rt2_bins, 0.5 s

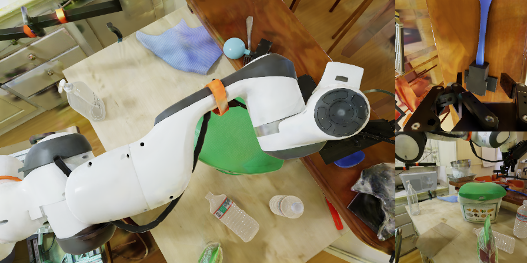R 860 -9 293, 45 19 -87, -87 -9 -48, 60. Camera 482 -124 945, 7 23 -97, 95 -30 0

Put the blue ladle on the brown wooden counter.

0 128 128 128 128 128 128 74
